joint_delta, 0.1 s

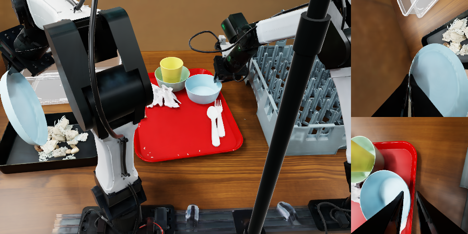R joints 24 126 93 -27 -3 15, 479 -16 58, 42 27 -87, 21 -96 -19, 27. L joints 33 77 71 -46 -28 68, 253 504 255, 22 69 -69, -34 -61 -71, 4. Camera -335 164 626, 75 -3 -67, -4 -100 0

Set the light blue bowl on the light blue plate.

R502502485509503503499 L532520564411693383496
